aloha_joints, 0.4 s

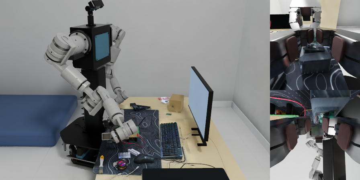R joints 140 -92 -13 -42 150 -125 -154, 288 -262 68, -37 80 -48, -92 -40 3, 40. L joints -66 -97 132 -76 -111 31 141, 244 -238 79, 34 -94 -6, -94 -34 -4, 20. Camera 940 -1678 962, -32 88 -34, 94 34 0
[-1.152, -1.693, 2.304, -1.319, -1.934, 0.539, 2.457, 0.20, 2.452, -1.605, -0.224, -0.733, 2.620, -2.176, -2.683, 0.40]

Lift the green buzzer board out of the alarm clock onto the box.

[-1.177, -1.738, 2.285, -1.256, -1.929, 0.555, 2.481, 0.20, 2.452, -1.605, -0.224, -0.733, 2.620, -2.176, -2.683, 0.40]
